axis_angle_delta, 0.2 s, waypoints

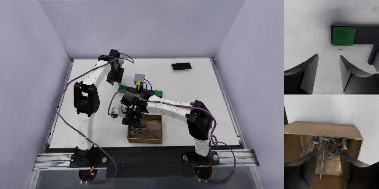R 183 55 90, -3 36 -93, 100 0 -4, 45. L 462 178 86, 28 -5 -96, -19 -98 0, 44. Camera -158 15 926, 53 -1 -85, -2 -100 0

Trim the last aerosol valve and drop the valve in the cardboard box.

right position: 0.1 0.1 0.3; rotation: 0.83 -0.51 -0.23 0.9; gripper: 4.5
left position: 0.0 0.0 0.0; rotation: 0.27 0.96 0.00 0.1; gripper: 4.5
